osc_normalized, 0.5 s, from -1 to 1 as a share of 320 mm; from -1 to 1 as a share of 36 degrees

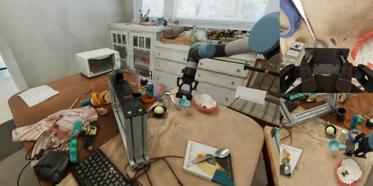R 688 -175 101, -17 49 -85, -84 -53 -14, 51. Camera 295 576 579, 63 -58 -51, -68 -73 -2

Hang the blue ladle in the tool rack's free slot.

[-0.001, 0.000, 0.075, 0.000, 0.000, 0.000, 0.74]
